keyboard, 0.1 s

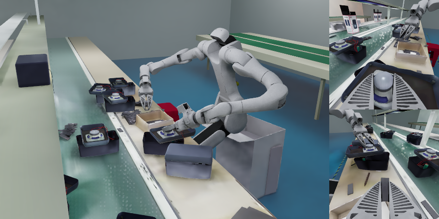R -117 706 1970, 8 52 -85, -100 0 -9, 18. L 18 713 1647, -60 50 63, 71 -2 70, 51. Camera 869, 0 34 94, 100 0 0

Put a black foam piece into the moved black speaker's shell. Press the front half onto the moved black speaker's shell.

R> d6 r1 s14 q1 x18 L> d2 e3 x40
